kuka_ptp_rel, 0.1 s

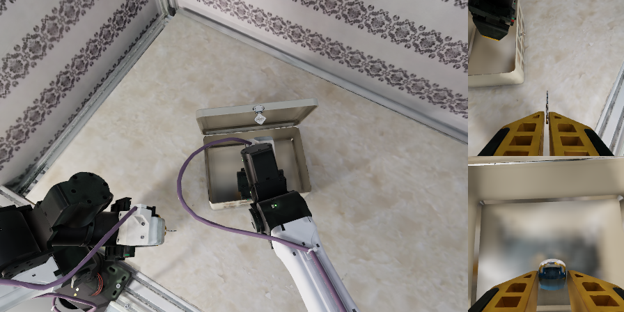R joints 47 119 90 -29 6 11, 366 58 75, 44 30 -84, 57 -82 1, 23. L joints -25 36 39 -53 24 26, 149 161 169, 37 -61 -70, -86 -51 -1, 1. Camera 164 12 752, 30 16 -94, 49 -87 1

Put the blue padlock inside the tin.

R: PTP_REL {A1 -0.16, A2 2.20, A3 2.99, A4 -1.96, A5 -0.21, A6 -0.10}
R: GRIP(18.4)
L: GRIP(0.0)
